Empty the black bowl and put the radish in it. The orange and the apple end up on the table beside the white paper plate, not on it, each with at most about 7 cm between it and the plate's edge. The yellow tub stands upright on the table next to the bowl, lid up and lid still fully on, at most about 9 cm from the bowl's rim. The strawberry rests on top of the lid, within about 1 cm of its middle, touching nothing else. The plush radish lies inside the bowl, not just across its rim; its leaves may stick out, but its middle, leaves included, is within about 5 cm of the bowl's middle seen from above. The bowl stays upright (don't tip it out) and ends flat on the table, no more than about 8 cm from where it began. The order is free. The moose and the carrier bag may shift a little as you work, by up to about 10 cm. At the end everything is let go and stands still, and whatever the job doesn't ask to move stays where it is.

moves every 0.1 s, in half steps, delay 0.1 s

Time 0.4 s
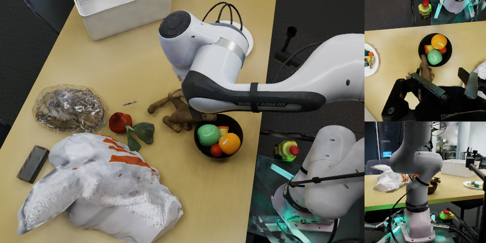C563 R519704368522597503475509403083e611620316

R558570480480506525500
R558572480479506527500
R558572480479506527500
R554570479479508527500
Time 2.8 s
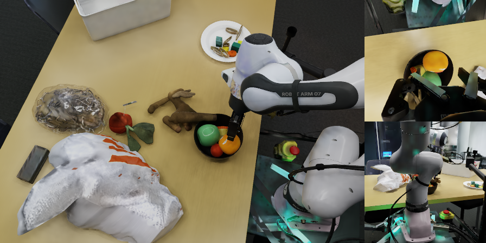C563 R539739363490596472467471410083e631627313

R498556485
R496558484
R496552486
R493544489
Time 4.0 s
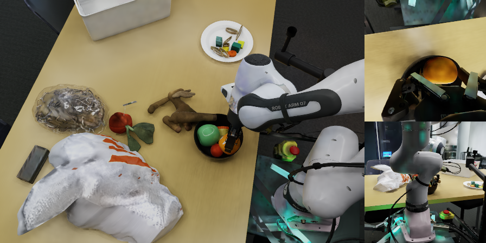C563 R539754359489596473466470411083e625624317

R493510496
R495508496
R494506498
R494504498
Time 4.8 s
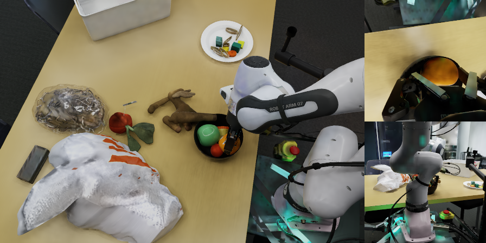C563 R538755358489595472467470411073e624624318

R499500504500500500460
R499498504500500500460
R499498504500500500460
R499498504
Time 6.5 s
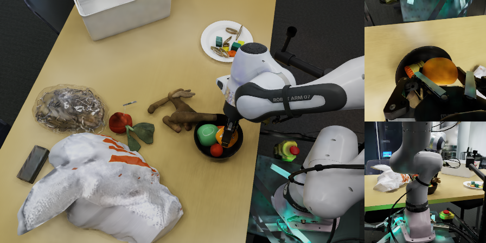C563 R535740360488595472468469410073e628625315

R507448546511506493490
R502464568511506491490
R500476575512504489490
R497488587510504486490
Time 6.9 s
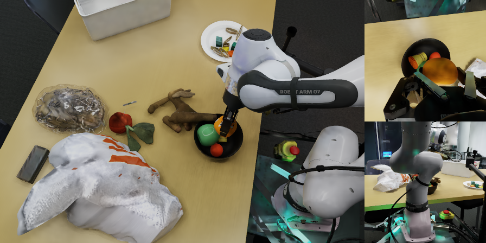C563 R532733367486596476467473409073e629626314

R496498595508504486490
R493504598508502486490
R490506603508502488490
R485508606510500488490
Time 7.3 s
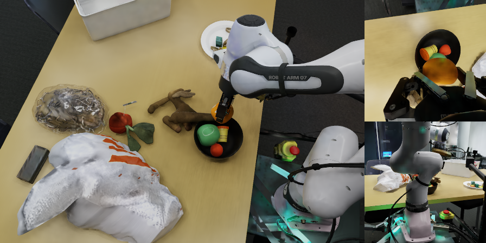C563 R531732380489597479464477410073e620623319

R481508605509500490490
R476508606511500491490
R474506605509500492490
R474504601509500492490
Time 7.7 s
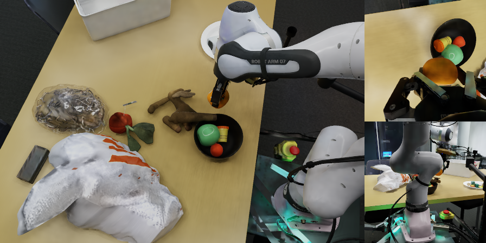C563 R528732394492598483463481409073e609620325

R472504600508500494490
R469504601508502494490
R470504598508502494490
R470506600508502494490
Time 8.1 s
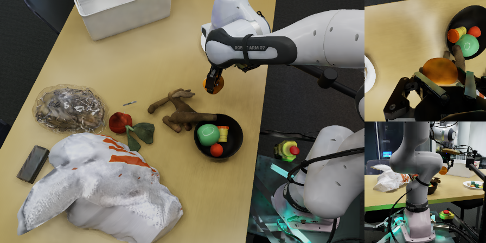C563 R524732408494599487462486408073e597620331

R469506601508502494490
R470506600507502496490
R469514601507502496490
R469520601508502494490
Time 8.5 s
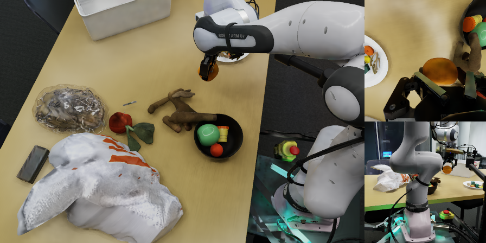C563 R521732420495599490462489408073e587621335

R472524598508502494490
R475538597508502494490
R477548596508502494490
R481554590507502496490
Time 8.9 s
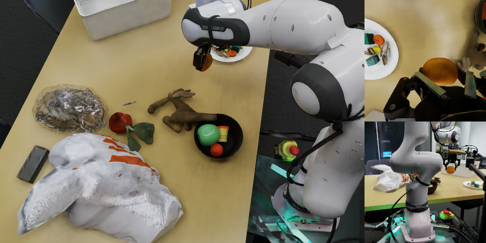C563 R516736434497600495461494408073e574626342

R483566583507502496490
R483574576507502496490
R484576566507504496490
R485556548
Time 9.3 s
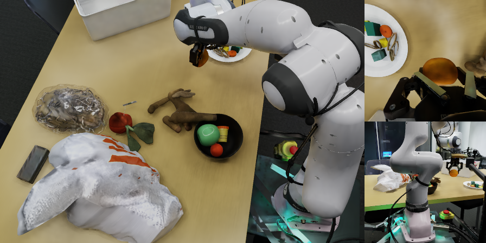C563 R514746445499600499460498408073e563631347

R489552536
R492546527
R493542523
R496540520
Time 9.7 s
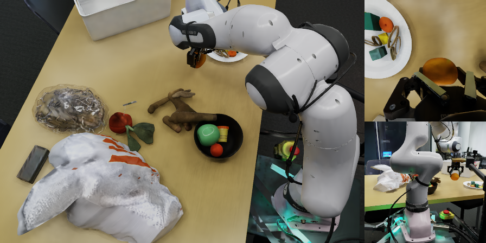C563 R512754448500600500460500409073e557636351

R495534517
R495528515502502501490
R496524513
R495518511
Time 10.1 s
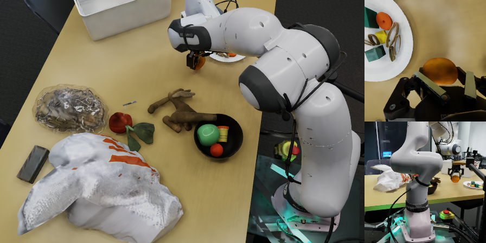C563 R512759450501600500460501408073e555639353

R496516507
R498516506
R498514506
R499512504
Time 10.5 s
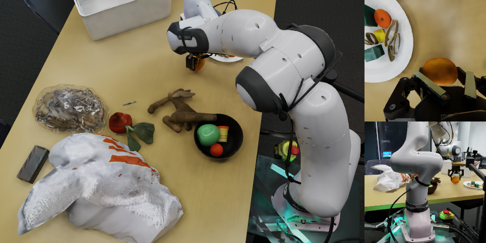C563 R512761451502600501460501409073e554640354

R499508504
R499504504
R499502504
R499502504
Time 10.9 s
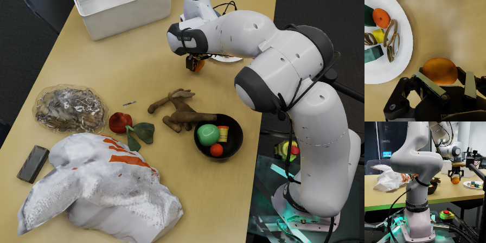C563 R512762451501600501459501409073e554640354

R499500502499500504514
R499500502499500502510
R498498499499500502510
R499498498500500500506
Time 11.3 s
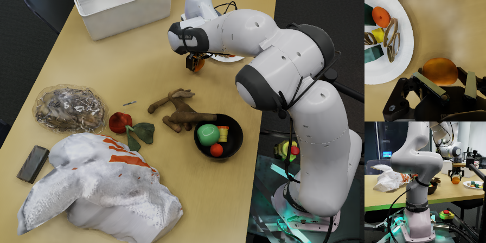C563 R512762451500600501459501409080e554641355

R499498498
hold
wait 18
R504458495
R502416492
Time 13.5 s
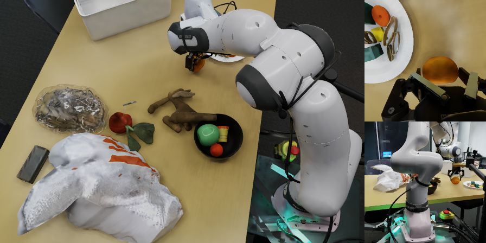C563 R511762452500600501459501409083e555640355

R503396478
R502388465498498501500
R507410442
R512434418498496501500
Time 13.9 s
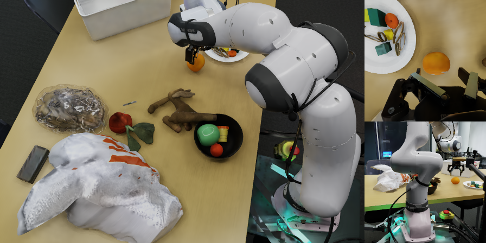C563 R511746450500600502461502408083e560634350

R516466398498496501500
R518484384496494501500
R517492388498494501500
R516496392
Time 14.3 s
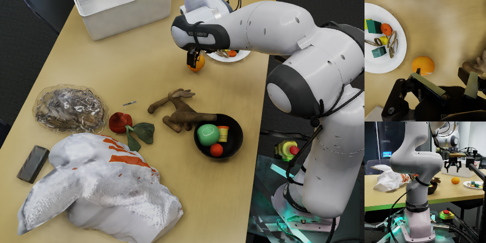C563 R513742436502600500464501407083e569628343

R515498394501496504500
R514498398503496505500
R512498397502496507500
R511496395502496507500
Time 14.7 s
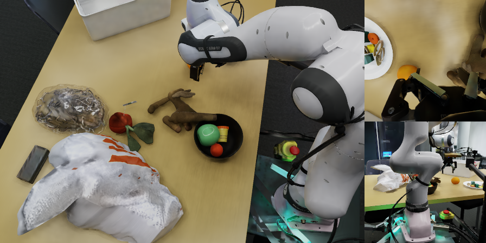C563 R515742424503600500466501406083e577623338

R508496398502496507500
R508496398502496507500
R508494398502496507500
R509494402503496505500
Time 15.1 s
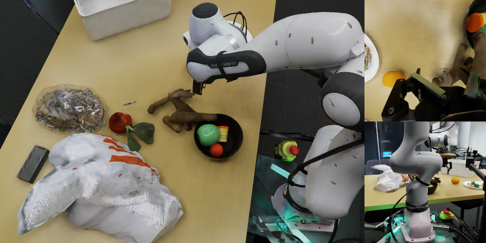C563 R517742408502600500469500405083e588620333

R509494400503496505500
R509494400502496507500
R508496404502496507500
R511496403502496507500
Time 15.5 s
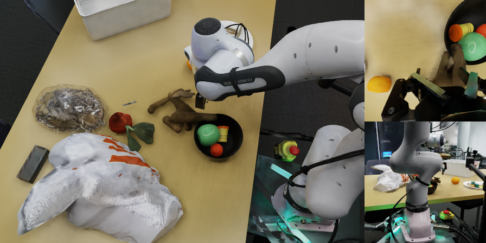C563 R518742394502600499472500404083e598619328

R510498405503496505500
R508498411505496506500
R505496435505498506500
R504498445502498507500
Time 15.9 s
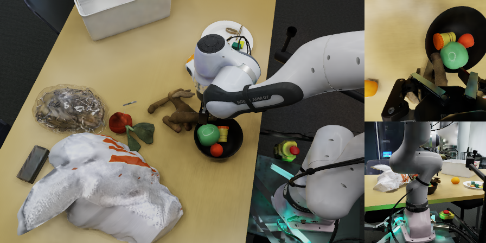C563 R520742382502600500474500403083e605620325

R503498455502500507500
R502500459
R501500463
R499498468503500503500
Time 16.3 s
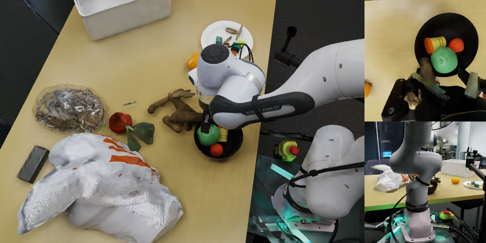C563 R521743374501600499475500403083e611620322

R497498474
R498498479
R498498480
R499498481
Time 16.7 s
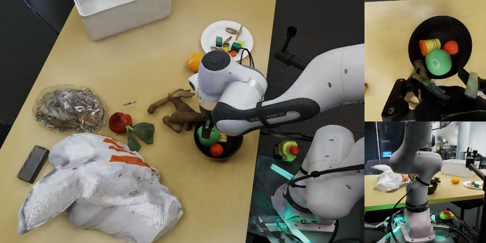C563 R521743370501600500476500403083e613621321

R499498483503500503500
R497498489
R496496493
R497496497
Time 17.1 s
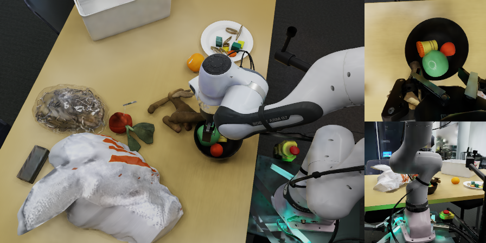C563 R521743368501600500477500403083e614621321

R496496499
R496496501
R496498501
R496498501
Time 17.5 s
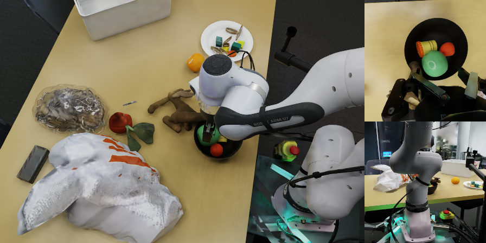C563 R521743368501600500476500403083e615621320

hold
hold
hold
hold
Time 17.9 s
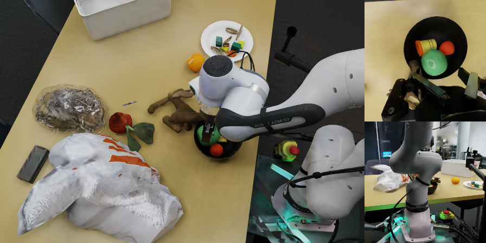C563 R521742368500600501476501403083e615621320

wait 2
R506506495491488502500
R508512486480478502500
R510518480472468504500
R510522474465464504500
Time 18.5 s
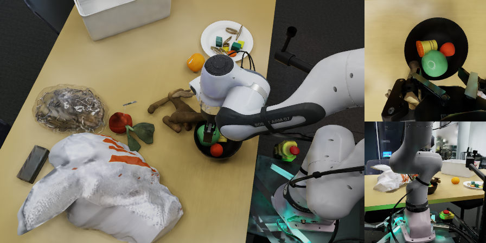C563 R522744368499600497483497402083e615621321

R506532475472472502500
R503544478481482501500
R500538500488490498500
R496528522492494500500
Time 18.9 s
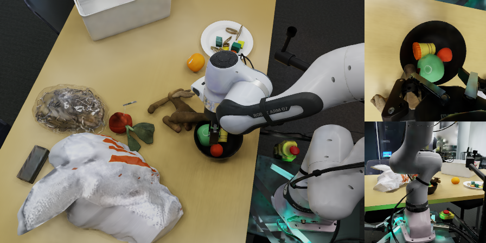C563 R524748365498599488493488401083e615621324

R494518542492496500500
R492510554494498500500
R488504553494498500500
R487504548
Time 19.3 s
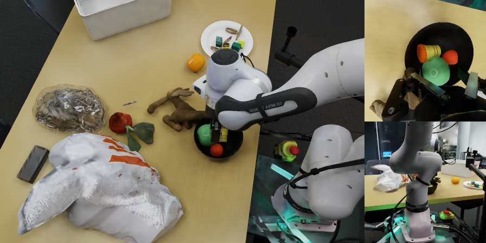C563 R525749370498599487493487401083e612621326

R484500524503506497500
R481496507507512496500
R479494494512518495500
R485496495512514495500
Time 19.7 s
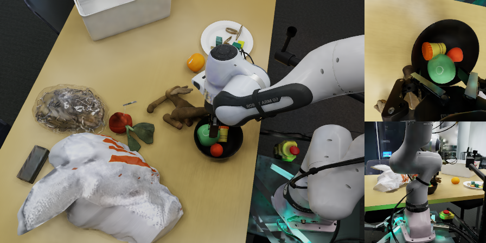C563 R523749372498599490489490401083e610620326

R490498493511514497500
R495498490511514497500
R495498488511514499500
R494496484511514499500
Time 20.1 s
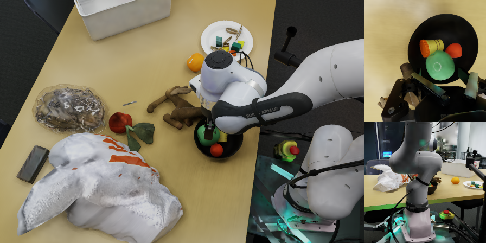C563 R521748371499600495483495402083e610620324

R494496484511514499500
R497496489506510500500
R500498494504506499500
hold
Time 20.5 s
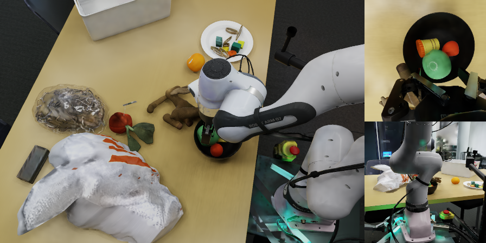C563 R520748369500600500477500403083e610620322

hold
hold
hold
hold
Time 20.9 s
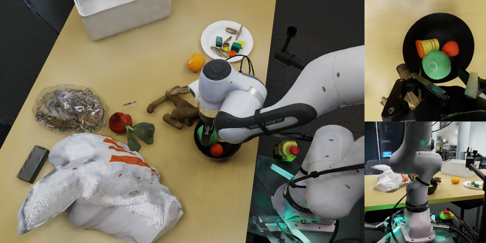C563 R521748369500600501476501403083e610620322

R500518500
R500534500
R500544500
R501548504
R500546506
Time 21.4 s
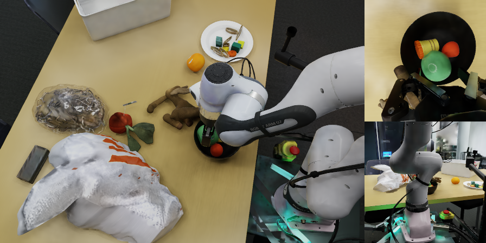C563 R521751368498600501476501403083e609620323

R500542508
R497536510
R497534510
R497526510
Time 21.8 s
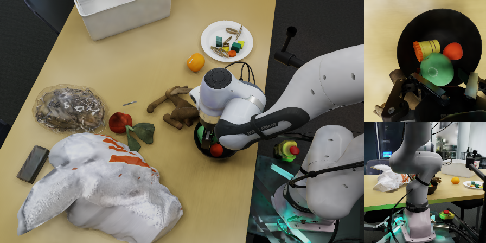C563 R521755368499600501476501403083e606619324

R500526508
R500524508
R498522506
R498518506
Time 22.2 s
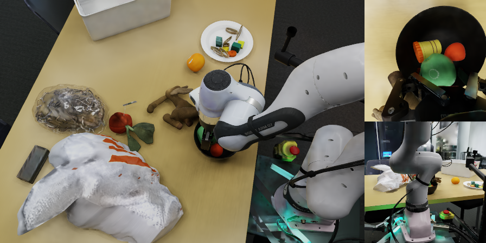C563 R521757368499600502476501403083e603619324

R498516506
R498514506
R498512506
R498512506
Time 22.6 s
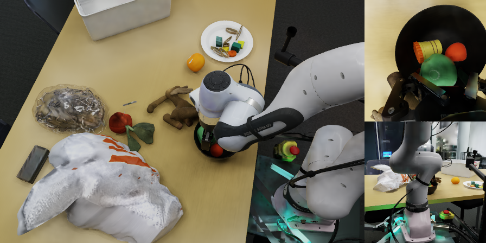C563 R521758368499600502476501403083e602619325

R498512506498500499460
R497510503498500499460
R496506501498500499460
R496504501498498499460
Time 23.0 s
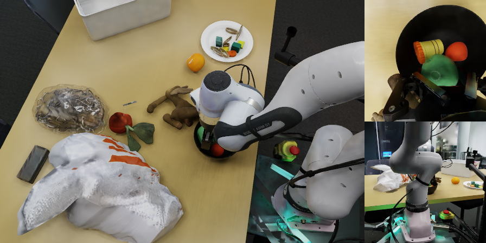C563 R521759369499600501475501403078e601619325

R496502501498498499460
R496502501498498499460
R496502501
R496502499
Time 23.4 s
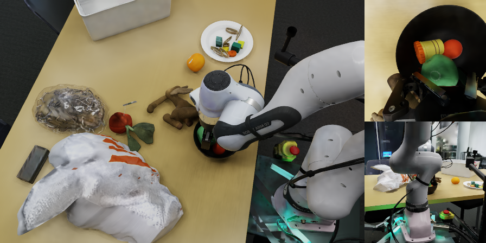C563 R521759369499600501476501403078e601619326

hold
hold
hold
hold
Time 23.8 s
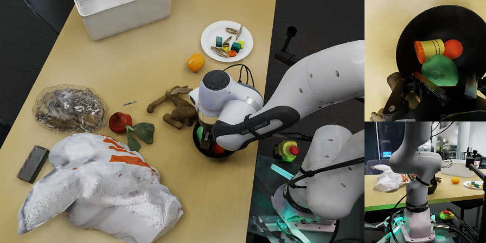C563 R521760369499600501476500403078e601619326

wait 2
R505460497501498498490
R509418497501494498490
R509384497501486498490
R511356499502478501490
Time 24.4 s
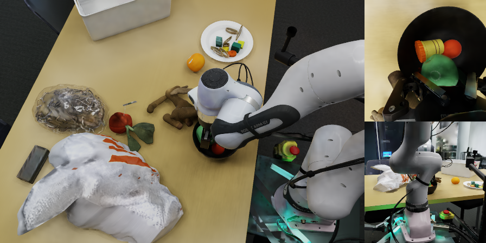C563 R520755369501600500479500402078e604620325

R514364508501476502490
R522382517503476503490
R529410542503474503490
R536432567504470501490
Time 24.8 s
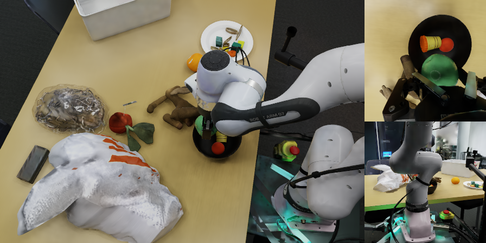C563 R519739371499600499491499400078e614621322

R538450568502476499490
R539464579503476497490
R538474587503476497490
R539480593504476495490
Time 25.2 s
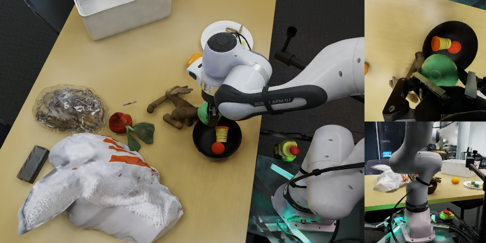C563 R522735381497600499504499400078e616621323

R539484600504476495490
R538486603504476493490
R536486601504478493490
R536488603504476493490
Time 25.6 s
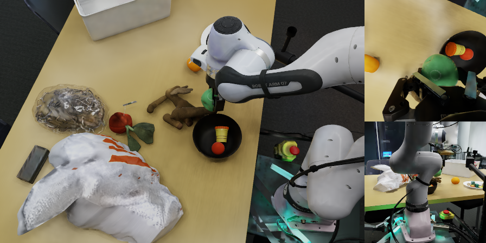C563 R525735394497600499516499401078e612621326

R533490604504474495490
R531490597504476495490
R527498598503474497490
R523504597502472499490
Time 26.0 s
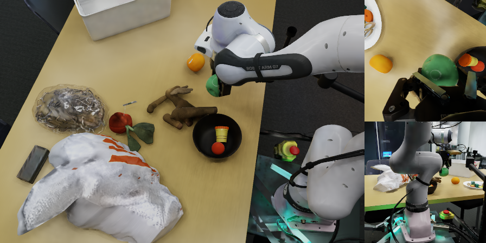C563 R529735407499600500527500404078e607620330

R518508591502474499490
R517522589502474499490
R514534586502476499490
R513540581501478498490
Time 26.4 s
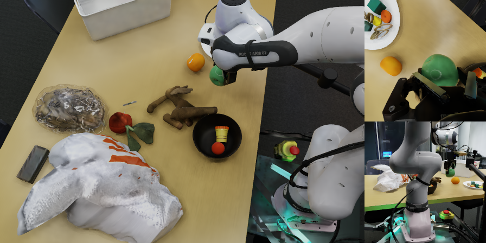C563 R533739421499600500541500409078e597621334

R513554575501478498490
R513562573502476499490
R511566566502478499490
R511564553503482497490
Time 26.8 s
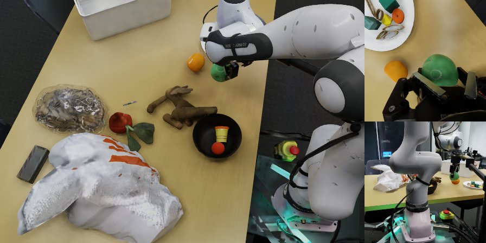C563 R534748430498600499552500414078e583623338

R511556541503488497490
R509546532501492498490
R508534523500494500490
R505524518
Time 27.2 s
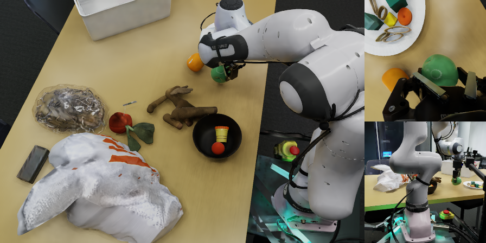C563 R536757434501600500557500418078e571626341

R502516515
R500512513499498504490
R499506510
R500506508
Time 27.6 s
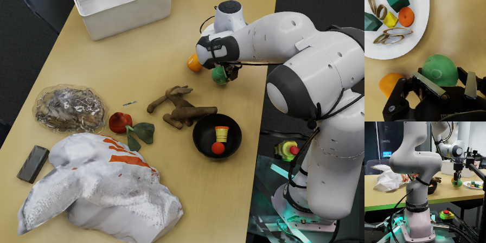C563 R536761436502600500559499419078e567628343

R498506506
R499504504
R498502501
hold
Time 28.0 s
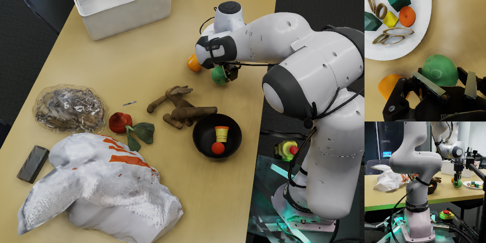C563 R536762436501600500559499419078e565629344

R499502502
R499504502
hold
R499504502501502504514
R500504500501502504505
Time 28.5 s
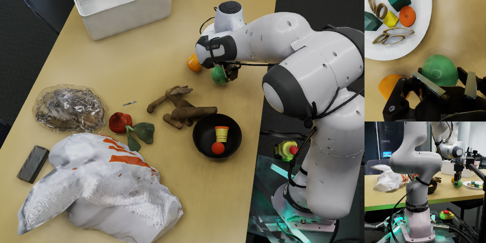C563 R536762436501600500559499419078e565629344

R500504500501502504505
hold
hold
R501494496
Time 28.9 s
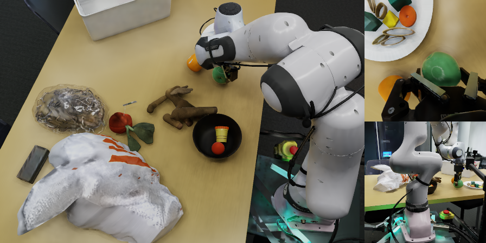C563 R536763437501600500559500419083e565630345

R499490496
R497490495
R496490493
R496492493
